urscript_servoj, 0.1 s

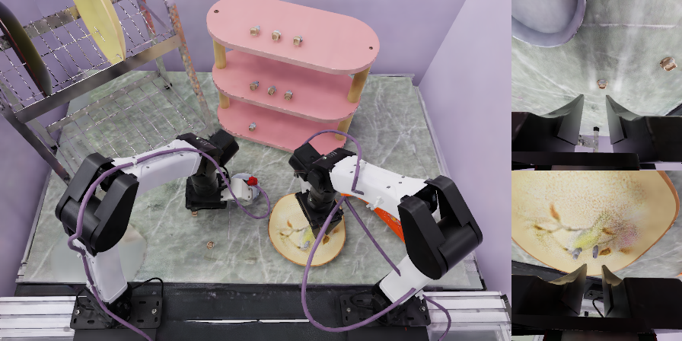R joints 33 92 56 -54 0 14, 185 -169 54, 0 0 -100, 34 -94 0, 25. L joints -37 105 70 -52 -1 54, 269 142 47, 4 -2 -100, -100 1 -4, 38. Camera -174 7 947, 51 -2 -86, -1 -100 1
servoj([0.5814, 1.6091, 0.9765, -0.9433, -0.0006, 0.2437]) # right
rq_move(182) # right
servoj([-0.6522, 1.8392, 1.2207, -0.9149, -0.0173, 0.9392]) # left
rq_move(145) # left

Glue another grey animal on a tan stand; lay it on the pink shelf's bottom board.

rq_move(180) # right
servoj([-0.6596, 1.8510, 1.2090, -0.9418, -0.0093, 0.9397]) # left
